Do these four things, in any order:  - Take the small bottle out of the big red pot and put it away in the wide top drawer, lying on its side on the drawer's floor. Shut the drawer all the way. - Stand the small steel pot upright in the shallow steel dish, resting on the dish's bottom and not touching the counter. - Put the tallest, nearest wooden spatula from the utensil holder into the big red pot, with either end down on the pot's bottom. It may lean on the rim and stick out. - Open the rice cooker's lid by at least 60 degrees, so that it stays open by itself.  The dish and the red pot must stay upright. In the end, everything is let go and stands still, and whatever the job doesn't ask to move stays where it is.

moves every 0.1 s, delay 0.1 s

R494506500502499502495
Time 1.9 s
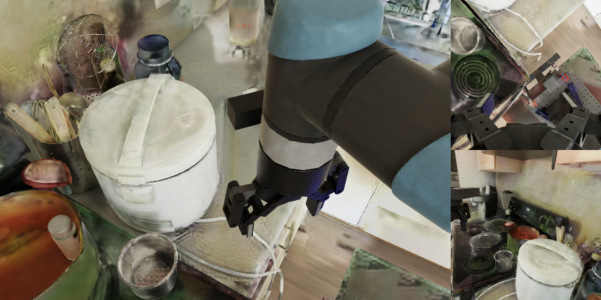C549 R521610312500600503594499533085

R489511500505497505495
R478523499513495509483
R471531499520493511488
R461542498528492514473
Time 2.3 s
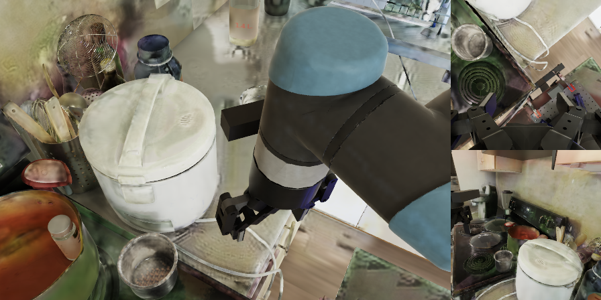C549 R516614312492599513593503537074

R457546499533492515484
R456547499533493515469
R472532499522496509483
R474531500519496508485
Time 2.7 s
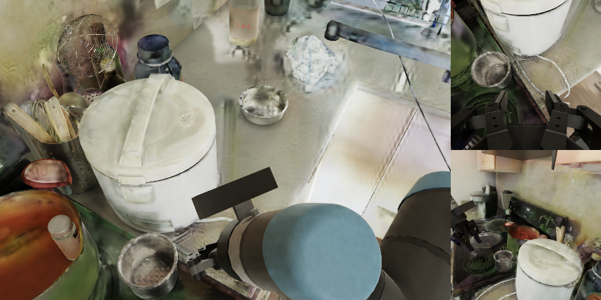C549 R501629312472583547588504547044

R483521500513498505500
R478530500516497506500
R479527503516498506500
R480529505513498505500
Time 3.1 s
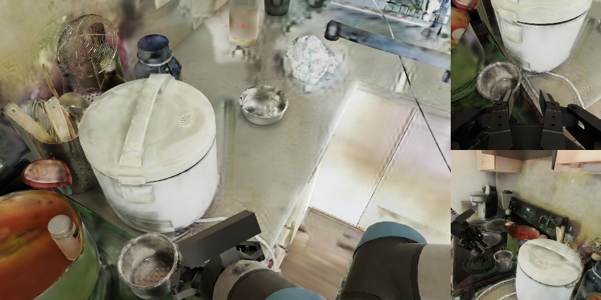C549 R492637313463569562586502550036

R487521507508499502500
R495511505
R499506502
hold
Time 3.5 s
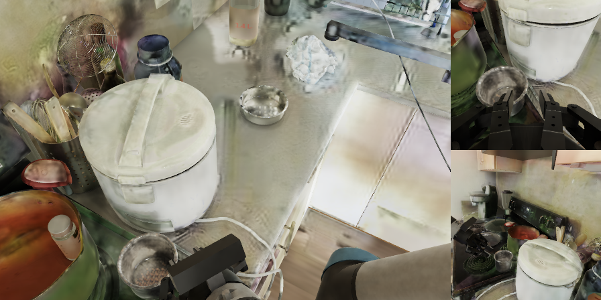C549 R487644315459561568586500552036

R501501499
R501501499
R501501499
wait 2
R498505504
R494510508
R489518515
R485522520
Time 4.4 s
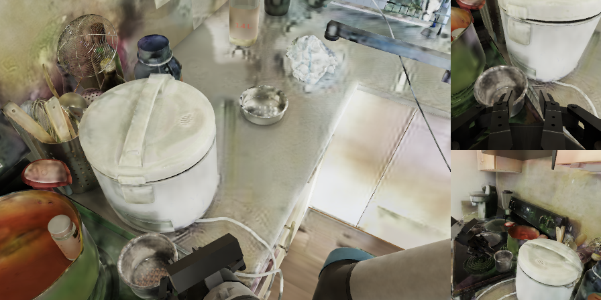C549 R486646316460562568586499552036

R484525524
R484524525
R486520521
R488517518
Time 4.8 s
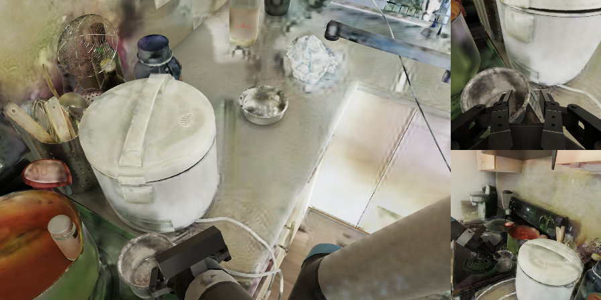C549 R481655324460562568586499552036

R492512513
R494510511
R496505506500500500464
R497502503500500500464
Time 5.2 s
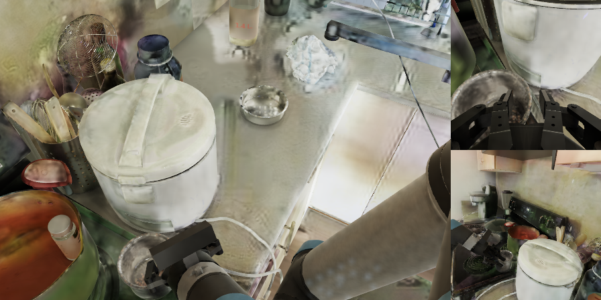C549 R478659328460562568586499552035

R499500501500500500466
R499500501500500501482
R499500501500500501493
R499500501500500500493
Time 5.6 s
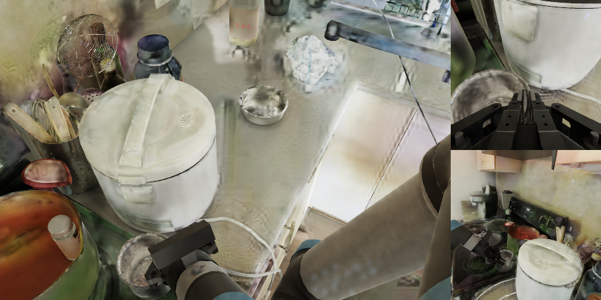C549 R478659329459561568586500552007

R500500501499500500493
hold
hold
hold
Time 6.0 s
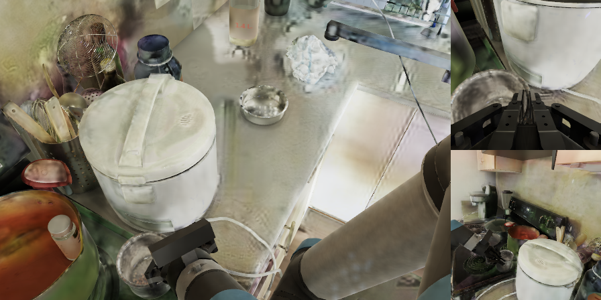C549 R477659329459562567586500552007

hold
R502493500
R503485501
R516475504500504500493
R527471507500507500493
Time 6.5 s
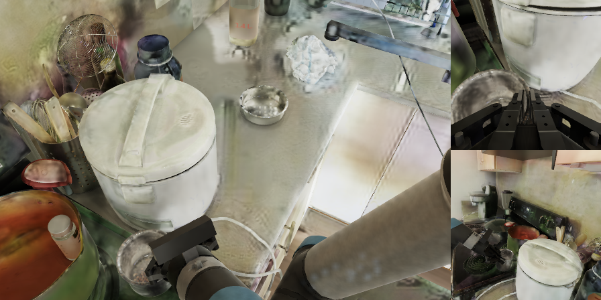C549 R478656329460562567586500551007

R549475514500513500493
R561482520500516500493
R572491527500520500493
R572494530500521500493
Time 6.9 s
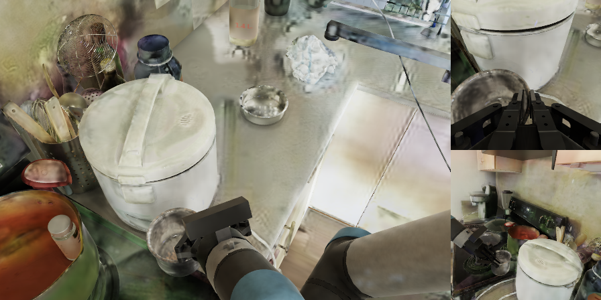C549 R493649334469562572592500540008

R569498537500522500493
R565498543500523500493
R558499551500523500493
R554499556500523500493
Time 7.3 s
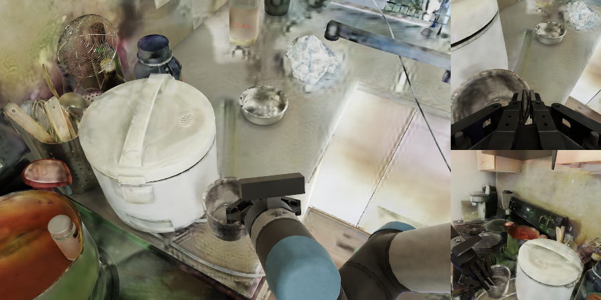C549 R520647350492562578600500510008

R546499561500521500493
R542500564500520500493
R530500559500516500493
R521500553500512500493
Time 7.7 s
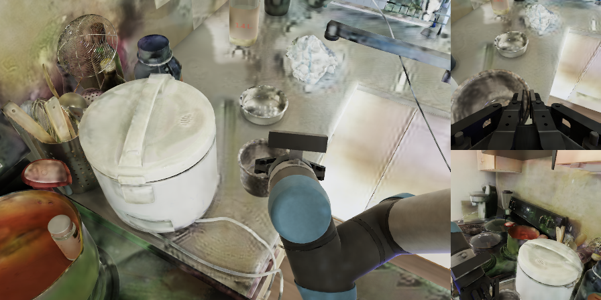C549 R536647372513562578599500484007

R509500538500506500493
R505500529
R501501514
R501500507
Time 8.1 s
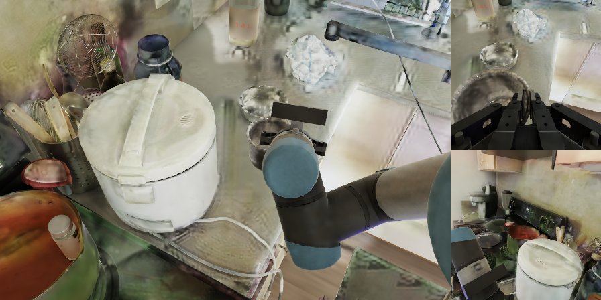C549 R539647385519562576597500476007

hold
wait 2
R500500509
R500501517500501500493
R501501534500502500493
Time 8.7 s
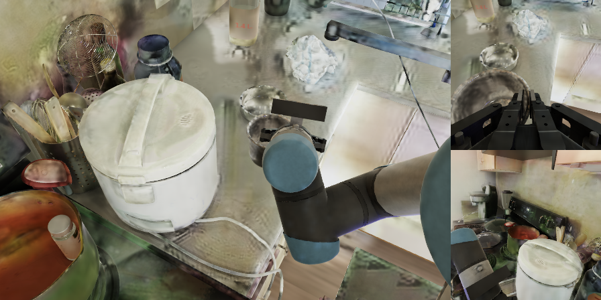C549 R540647387519562576597500476007

R502501544500503500493
R503501561500504500493
R503502568500504500493
R504503575500504500493
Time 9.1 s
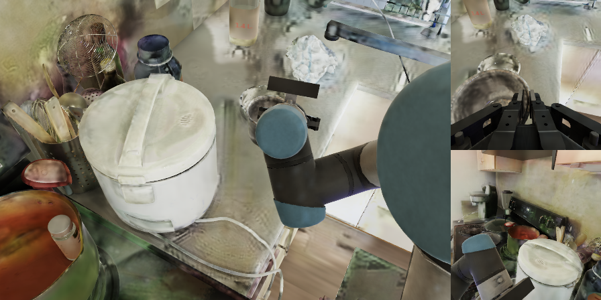C549 R540647405522561576596500472007

R505503575500504500493
R506506573499504500493
R506509571499504500493
R505518556500503500493
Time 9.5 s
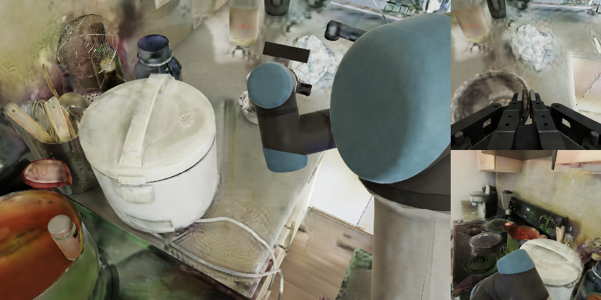C549 R541648432526562574594500467007

R504525544
R502534523500501500493
R502537514
R501531504
